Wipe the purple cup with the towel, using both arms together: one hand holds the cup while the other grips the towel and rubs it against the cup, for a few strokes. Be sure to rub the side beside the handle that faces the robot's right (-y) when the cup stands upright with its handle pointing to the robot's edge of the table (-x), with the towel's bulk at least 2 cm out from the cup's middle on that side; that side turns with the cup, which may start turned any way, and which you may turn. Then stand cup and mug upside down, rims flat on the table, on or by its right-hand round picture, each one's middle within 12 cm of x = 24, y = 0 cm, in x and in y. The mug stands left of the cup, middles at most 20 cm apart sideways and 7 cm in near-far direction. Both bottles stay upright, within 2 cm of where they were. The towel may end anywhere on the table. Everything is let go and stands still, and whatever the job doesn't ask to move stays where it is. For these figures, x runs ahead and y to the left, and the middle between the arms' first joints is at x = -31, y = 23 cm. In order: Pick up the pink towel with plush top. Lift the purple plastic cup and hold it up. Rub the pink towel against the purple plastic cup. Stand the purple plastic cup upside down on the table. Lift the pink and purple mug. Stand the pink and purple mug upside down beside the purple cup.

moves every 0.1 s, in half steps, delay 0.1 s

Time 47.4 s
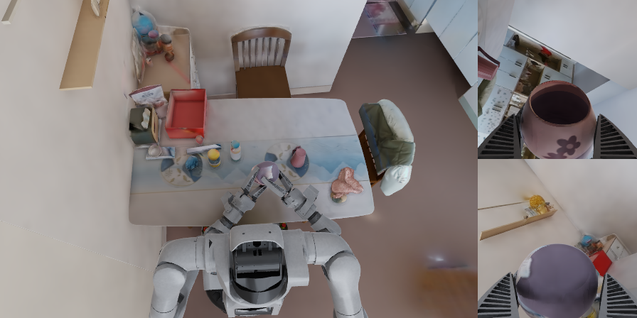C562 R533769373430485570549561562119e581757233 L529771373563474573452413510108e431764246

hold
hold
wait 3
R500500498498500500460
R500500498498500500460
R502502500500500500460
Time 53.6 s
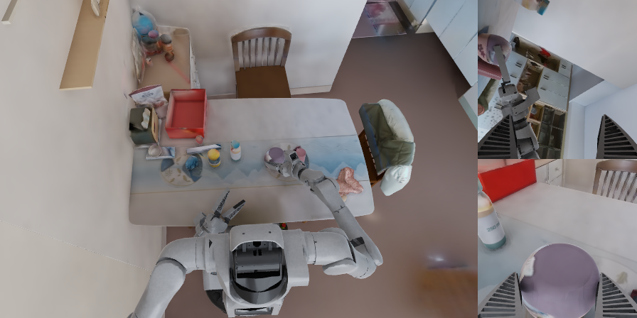C562 R548815417460564566586500551107e606765283 L500773350563474573452413510118e414744232

hold
R498500500500500500514
R498500500500500500514
R500500500500500500513
hold
hold
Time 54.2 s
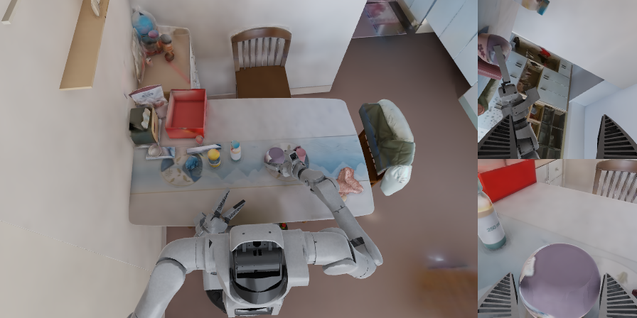C562 R548815417460564566586501551119e607765283 L500773350563474573452413510118e414744232

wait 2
R511482480
R520464461498500500500
R520444449
R520428451
R516426463
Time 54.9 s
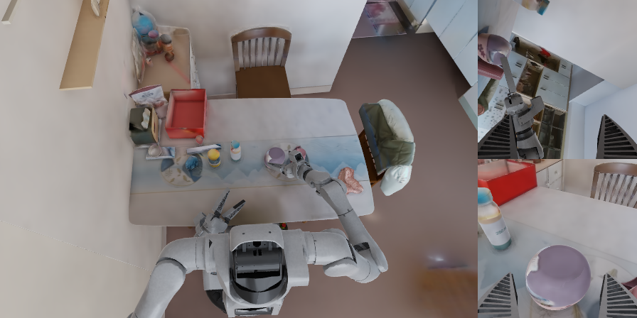C562 R553802409460564566586501551119e610763280 L500773350563474573452413510118e414744232

R511432473
R507448482
R504458490e521484517
R502476498e521484513
R506490502
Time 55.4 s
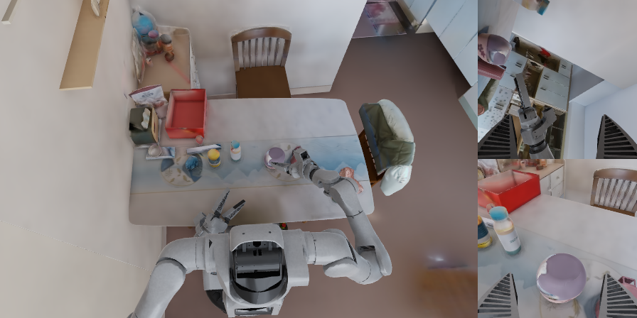C562 R554792405460564565586501551119e612762280 L500773350563474573452413510118e414744232

hold
hold
hold
hold
hold
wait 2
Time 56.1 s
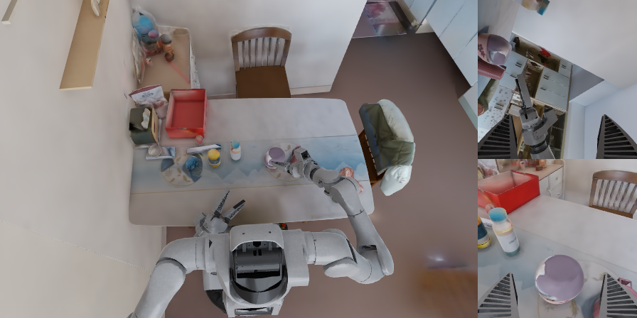C562 R554791405460564566586501551119e613761281 L500773350563474573452413510118e414744232

hold
hold
hold
hold
hold
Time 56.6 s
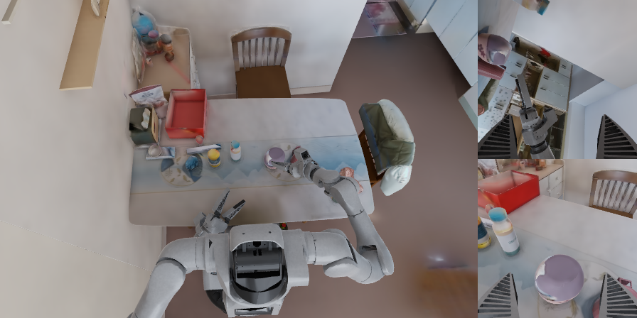C562 R554791405460564566586501551119e613761281 L500773350563474573452413510118e414744232

hold
hold
hold
hold
hold
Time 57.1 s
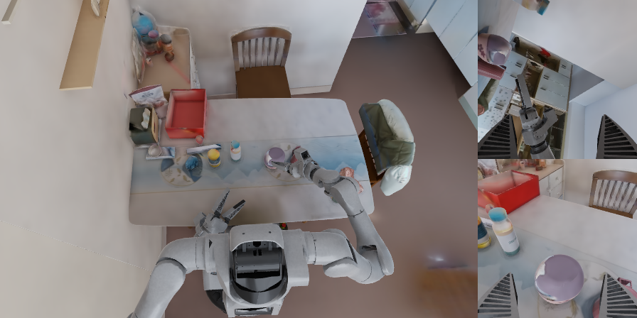C562 R554791405460564566586501551119e613761281 L500773350563474573452413510118e414744232

done
